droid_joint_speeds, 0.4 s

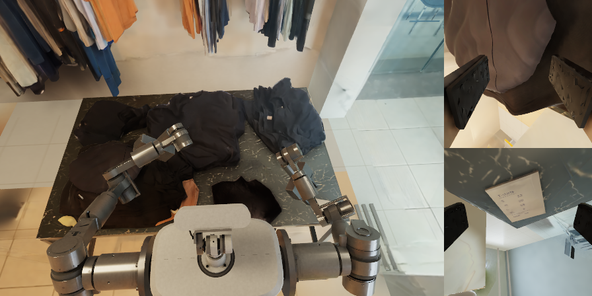R joints 138 -76 -119 -74 -4 135 -53, 410 -478 100, -24 -58 -78, 84 -52 13, 94. L joints -143 -92 157 -72 -24 133 -53, 552 358 271, -1 66 -75, 0 -75 -66, 51. Camera -156 -21 1387, 56 -1 -83, -5 -100 -2

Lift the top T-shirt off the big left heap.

[-0.21, 0.08, 1.14, -0.44, 0.44, -0.12, 0.51, 0.05, 0.15, -0.50, 0.15, 1.20, 0.56, -0.44, 0.20, 0.47]
